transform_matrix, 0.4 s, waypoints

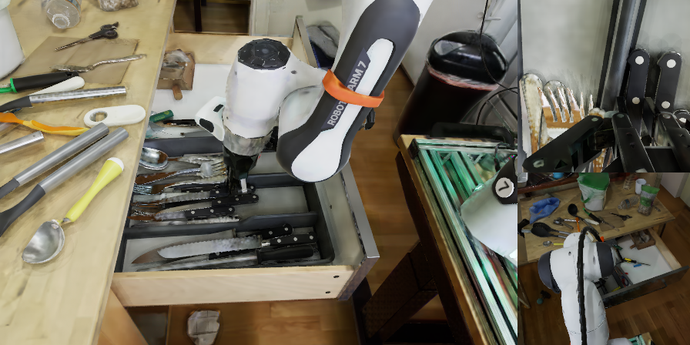R 521 -97 58, 13 -11 -98, -27 95 -15, 22. Camera 496 359 630, -4 -66 -75, -100 -1 6
matrix: -0.955 -0.268 0.130 0.521 -0.283 0.952 -0.114 -0.097 -0.094 -0.146 -0.985 0.058; gripper: 0.022

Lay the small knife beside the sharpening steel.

matrix: -0.957 -0.278 0.082 0.516 -0.280 0.960 -0.012 -0.094 -0.076 -0.034 -0.997 0.054; gripper: 0.023
